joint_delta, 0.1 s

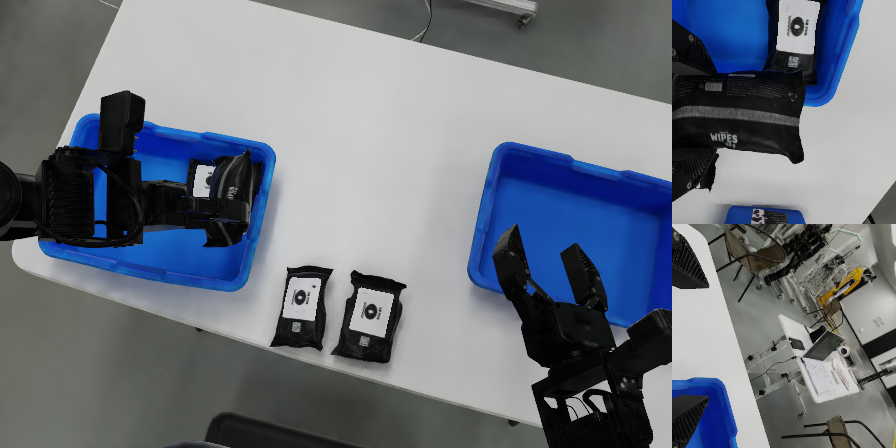R joints 26 -17 3 -118 -41 14 1, 428 -176 268, 90 30 -31, 13 -87 -48, 90. L joints -4 46 -15 -96 105 53 28, 382 211 165, 30 -47 -83, 15 -84 52, 60. Camera 152 -1 1013, 29 8 -95, 25 -97 0

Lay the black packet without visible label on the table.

R491459485509401551536500 L508485498510496504428459
